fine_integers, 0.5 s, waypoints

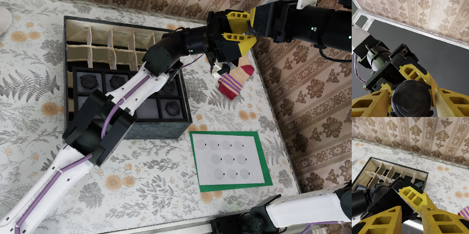R 366 -174 417, 74 31 -60, 36 -93 -3, 17. L 353 -177 382, -30 -63 72, 92 -40 2, 40. Camera 2 197 723, 39 -41 -82, -18 -91 38
36607,-17384,41703,-26105,-4659,-12861,1709,35251,-17687,38205,7742,4762,-18613,3969

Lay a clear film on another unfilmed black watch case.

36323,-17630,43358,-25843,-4535,-13358,1816,35250,-17687,38206,7742,4762,-18613,2614
